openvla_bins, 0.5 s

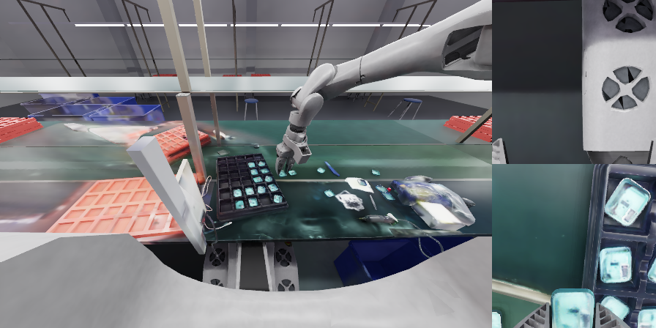R 178 37 673, -3 69 72, -96 17 -21, 35. L -263 594 548, 0 49 87, 100 0 0, 118. Base. Camera 564, 0 -78 -63

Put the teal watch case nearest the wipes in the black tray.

79 129 130 129 133 132 64 128 128 128 128 128 128 252 128 128 128
